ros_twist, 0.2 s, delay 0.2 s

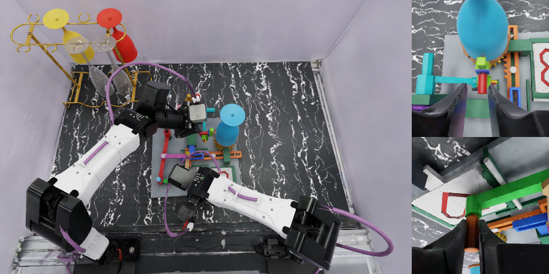R 207 -30 70, 9 -3 -100, 52 86 2, 15. L 371 0 182, 11 -86 -49, -99 -7 -11, 26. Camera 73 -3 839, 37 -2 -93, -2 -100 1

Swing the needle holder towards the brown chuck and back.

right_twist: {linear: {x: -0.016, y: -0.017, z: 0.000}, angular: {x: 0.03, y: -0.02, z: 0.00}}
right_gripper: {position: 0.000}
left_twist: {linear: {x: 0.000, y: 0.000, z: 0.000}, angular: {x: 0.00, y: 0.00, z: 0.00}}
left_gripper: {position: 0.026}
